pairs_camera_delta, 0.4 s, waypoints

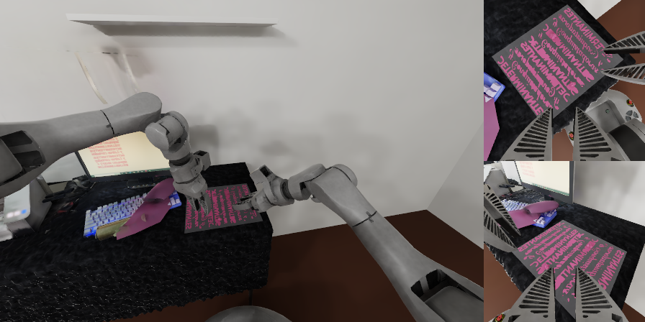R -8 161 746, -60 32 73, 61 -40 68, 39. L -142 172 698, 11 74 66, 89 23 -40, 38. Base. Camera 608, 0 -86 -51

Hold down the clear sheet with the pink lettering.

R: position x=+0 y=+0 z=+0 grip=+1 | L: position x=+0 y=+0 z=+0 grip=+2 | base forward=+16 left=-12 turn_left=-0.5
